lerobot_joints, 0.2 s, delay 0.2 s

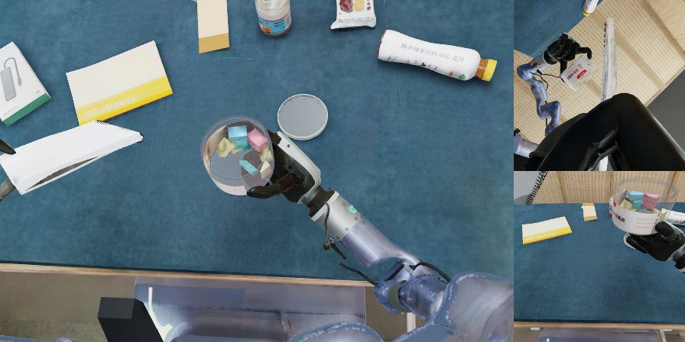R joints 21 -112 29 -46 -143 79 -235, 306 -75 228, -26 50 83, 90 44 2, 95, tips -18 76 133, -25 155 140, -29 81 83, -46 75 77, -61 73 66. L joints 15 -85 -26 -93 127 84 -34, 277 233 283, 29 -96 -6, 71 17 69, 20, tips 12 96 111, 33 115 141, 31 75 86, 43 76 68, 56 77 54. Camera 24 -208 847, 39 16 -91, 8 -99 -14
{"right_j1.pos": 21.2, "right_j2.pos": -112.4, "right_j3.pos": 29.1, "right_j4.pos": -45.6, "right_j5.pos": -143.2, "right_j6.pos": 79.3, "right_j7.pos": -235.0, "right_grip.pos": 91, "right_thumb_x.pos": -17.8, "right_thumb_y.pos": 76.1, "right_thumb_z.pos": 133.4, "right_index_x.pos": -25.0, "right_index_y.pos": 155.1, "right_index_z.pos": 139.7, "right_middle_x.pos": -28.9, "right_middle_y.pos": 80.7, "right_middle_z.pos": 83.1, "right_ring_x.pos": -46.4, "right_ring_y.pos": 74.8, "right_ring_z.pos": 77.5, "right_little_x.pos": -61.1, "right_little_y.pos": 73.1, "right_little_z.pos": 66.2, "left_j1.pos": 15.1, "left_j2.pos": -85.1, "left_j3.pos": -26.0, "left_j4.pos": -93.3, "left_j5.pos": 127.0, "left_j6.pos": 83.8, "left_j7.pos": -33.7, "left_grip.pos": 19, "left_thumb_x.pos": 11.8, "left_thumb_y.pos": 96.2, "left_thumb_z.pos": 110.9, "left_index_x.pos": 33.4, "left_index_y.pos": 114.6, "left_index_z.pos": 140.8, "left_middle_x.pos": 31.5, "left_middle_y.pos": 75.4, "left_middle_z.pos": 86.3, "left_ring_x.pos": 42.7, "left_ring_y.pos": 75.9, "left_ring_z.pos": 68.3, "left_little_x.pos": 56.3, "left_little_y.pos": 77.2, "left_little_z.pos": 54.2}

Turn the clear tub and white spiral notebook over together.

{"right_j1.pos": 20.9, "right_j2.pos": -112.6, "right_j3.pos": 28.7, "right_j4.pos": -45.0, "right_j5.pos": -143.5, "right_j6.pos": 79.3, "right_j7.pos": -235.3, "right_grip.pos": 72, "right_thumb_x.pos": -17.8, "right_thumb_y.pos": 75.8, "right_thumb_z.pos": 133.6, "right_index_x.pos": -25.1, "right_index_y.pos": 154.9, "right_index_z.pos": 139.7, "right_middle_x.pos": -28.9, "right_middle_y.pos": 80.7, "right_middle_z.pos": 83.1, "right_ring_x.pos": -46.4, "right_ring_y.pos": 74.8, "right_ring_z.pos": 77.5, "right_little_x.pos": -61.1, "right_little_y.pos": 73.1, "right_little_z.pos": 66.2, "left_j1.pos": 23.2, "left_j2.pos": -86.2, "left_j3.pos": -18.9, "left_j4.pos": -99.2, "left_j5.pos": 121.4, "left_j6.pos": 80.1, "left_j7.pos": -36.8, "left_grip.pos": 0, "left_thumb_x.pos": 12.0, "left_thumb_y.pos": 95.9, "left_thumb_z.pos": 111.7, "left_index_x.pos": 33.4, "left_index_y.pos": 114.2, "left_index_z.pos": 140.6, "left_middle_x.pos": 31.5, "left_middle_y.pos": 75.4, "left_middle_z.pos": 86.3, "left_ring_x.pos": 42.7, "left_ring_y.pos": 75.9, "left_ring_z.pos": 68.3, "left_little_x.pos": 56.3, "left_little_y.pos": 77.2, "left_little_z.pos": 54.2}
